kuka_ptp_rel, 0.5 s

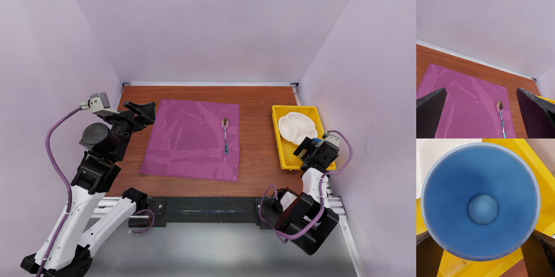R joints -38 54 20 -1 -1 0, 222 -477 78, 64 -49 -59, -61 -79 0, 87. L joints -23 37 53 -15 -18 -29, 265 233 382, 100 -9 1, -8 -87 49, 87. Camera -110 11 853, 48 -1 -88, 0 -100 0

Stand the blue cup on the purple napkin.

R: PTP_REL {A1 0.12, A2 4.93, A3 -1.95, A4 8.22, A5 -0.04, A6 0.03}
